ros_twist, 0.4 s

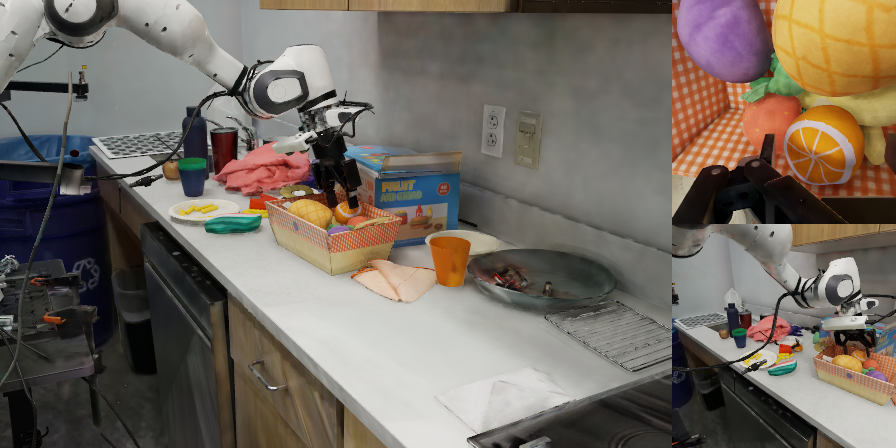R 749 -128 96, 17 -21 -96, -10 97 -23, 79. Camera 104 -1396 508, 42 85 -30, 90 -44 0

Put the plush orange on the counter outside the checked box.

twist: {linear: {x: 0.001, y: 0.001, z: 0.001}, angular: {x: 0.00, y: -0.01, z: 0.00}}
gripper: {position: 0.078}
